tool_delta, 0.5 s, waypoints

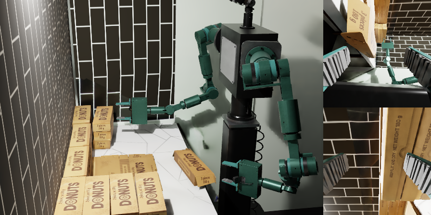R -247 780 2074, -100 0 -5, 0 100 0, 80. L 291 878 1548, -80 5 60, -4 -100 4, 80. Camera 954, 0 34 94, 100 0 0

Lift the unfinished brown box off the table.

R500500500 L499453502499500500499
